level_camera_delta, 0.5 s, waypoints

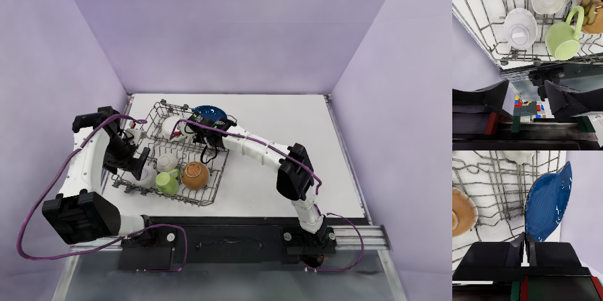R -54 694 486, -20 76 62, 26 -57 78, 6. L -354 668 302, -1 100 2, 97 2 -24, 91. Camera 857, 0 86 51, 100 0 0

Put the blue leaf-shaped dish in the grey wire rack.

R479499501498488502494 L500500500500500501501
